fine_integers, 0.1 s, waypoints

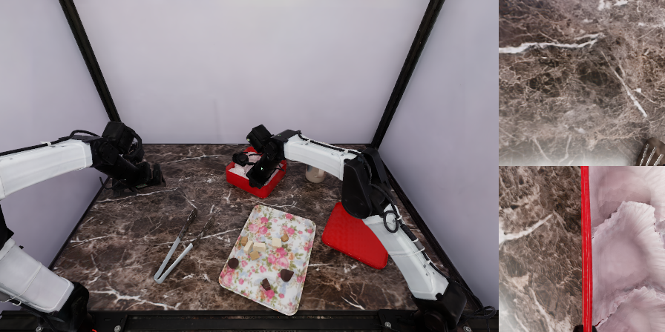R 435 -3 52, 23 35 -91, 84 -55 0, 3. L 347 322 124, 39 -19 -90, 13 -96 26, 95. Camera -171 11 658, 76 0 -65, 0 -100 0
43534,-259,5201,-25410,-13731,-5543,319,34718,32226,12357,28469,2651,5522,9540

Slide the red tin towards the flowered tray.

41708,-2015,5760,-25375,-13792,-5558,0,34724,32224,12366,28466,2648,5526,9540
